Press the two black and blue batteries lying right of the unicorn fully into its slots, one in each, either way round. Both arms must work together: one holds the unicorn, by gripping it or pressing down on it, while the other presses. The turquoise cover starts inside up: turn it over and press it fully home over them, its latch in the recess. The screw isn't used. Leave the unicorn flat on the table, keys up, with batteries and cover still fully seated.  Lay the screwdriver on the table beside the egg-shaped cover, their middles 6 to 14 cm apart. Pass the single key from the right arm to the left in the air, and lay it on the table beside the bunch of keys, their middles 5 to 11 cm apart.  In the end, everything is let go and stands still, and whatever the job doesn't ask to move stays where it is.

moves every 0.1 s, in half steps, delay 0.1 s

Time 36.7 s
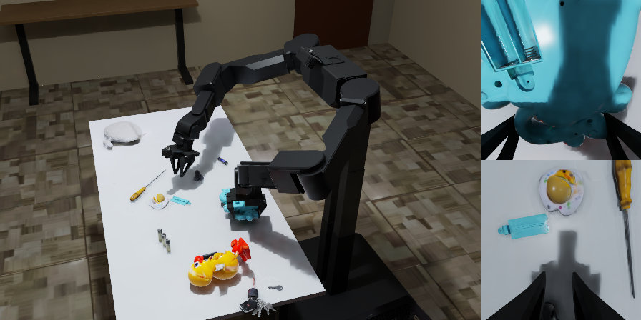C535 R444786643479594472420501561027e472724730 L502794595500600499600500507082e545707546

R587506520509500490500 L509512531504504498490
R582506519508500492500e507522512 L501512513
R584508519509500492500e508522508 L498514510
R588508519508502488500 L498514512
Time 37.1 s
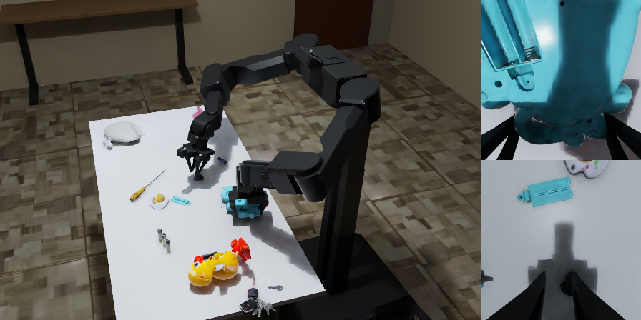C535 R458786646483596479422500563027e472726731 L504796600501600500600499508082e543710547

R582500513508502492500 L497516508
R584502514508500492500 L495510504
R591506516509498490500 L495504504
R591504514507498491500e494488476 L496500506
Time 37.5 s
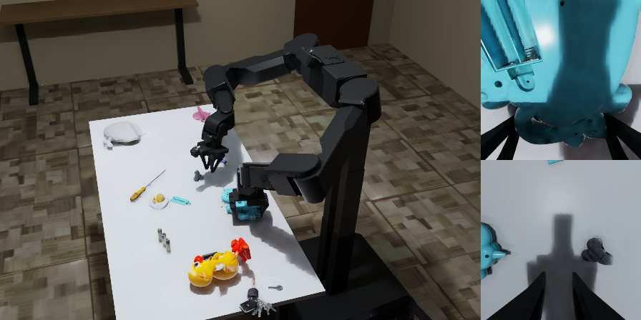C535 R471786651487598486426500567027e473728730 L504799600501600500600499508082e543711548

R591504509507498491500e490484467 L496500506503500501519
R589500510511496491500 L496500506503500501519
R570488501506496493500 L495500504501500502515
R553492502502496495500 L497500503
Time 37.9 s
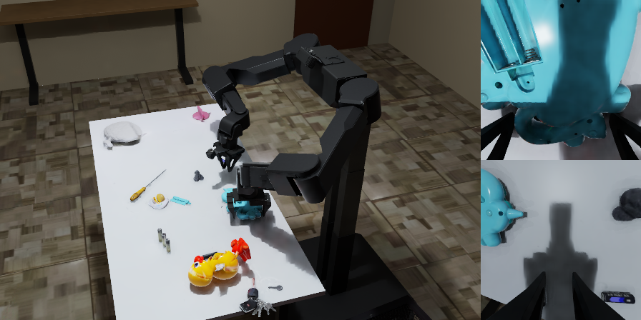C535 R487788655493599493428500570027e472727726 L504799601501600500600499508098e543711548

R543500504503498497500e494484475 L497500503
R539504505e495484472 L497498503
R538502501506494498500
R530500500
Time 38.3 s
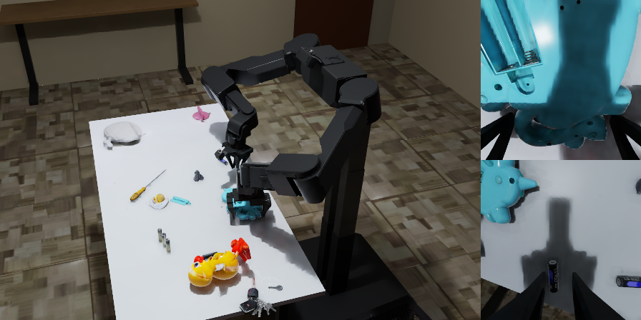C535 R494789656495600495429499570027e471726722 L504799601501600501600499508098e543711548

R522500500
R513504499
R506512498
R504516500
